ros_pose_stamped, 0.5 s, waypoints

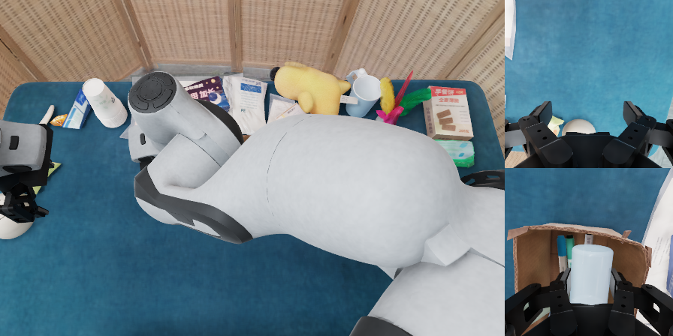R 438 126 143, 7 -3 -100, 97 23 6, 43. L 335 378 256, 0 0 -100, -99 -13 0, 85. Camera 151 -7 872, 36 0 -93, 3 -100 1
right_pose: {position: {x: 0.4376, y: 0.1263, z: 0.1427}, orientation: {x: 0.620, y: 0.784, z: 0.012, w: 0.036}}
right_gripper: {position: 0.0434}
left_pose: {position: {x: 0.3353, y: 0.3785, z: 0.2562}, orientation: {x: -0.751, y: 0.660, z: 0.002, w: 0.001}}
left_gripper: {position: 0.0848}

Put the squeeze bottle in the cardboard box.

right_pose: {position: {x: 0.4379, y: 0.1251, z: 0.1440}, orientation: {x: 0.620, y: 0.783, z: 0.013, w: 0.036}}
right_gripper: {position: 0.0570}
left_pose: {position: {x: 0.3353, y: 0.3785, z: 0.2564}, orientation: {x: -0.751, y: 0.660, z: 0.002, w: 0.001}}
left_gripper: {position: 0.0849}
